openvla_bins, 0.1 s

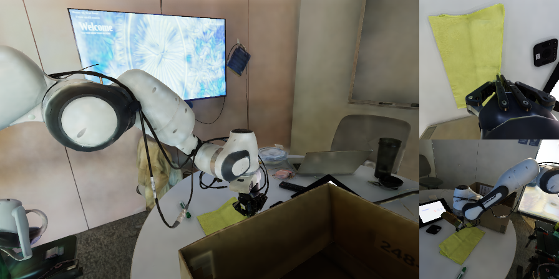R 155 290 762, 16 92 35, 95 -24 22, 9. Camera 585, -5 -95 -31

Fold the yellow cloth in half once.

128 128 128 128 128 128 1
